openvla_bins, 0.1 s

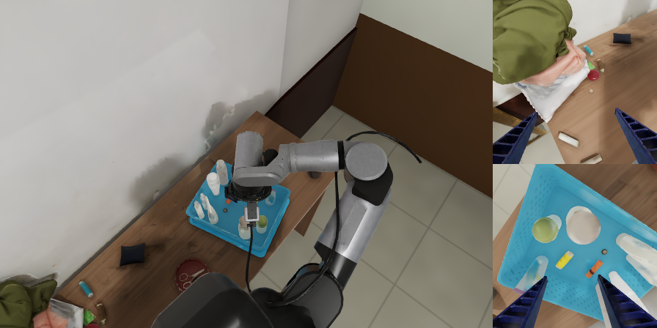R 5 117 999, 2 50 86, -100 7 -2, 70. L -471 577 668, -25 -37 89, 94 -29 15, 103. Camera 1063, -2 -50 -87

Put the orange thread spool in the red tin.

124 126 133 128 121 116 176 128 128 128 128 128 128 255
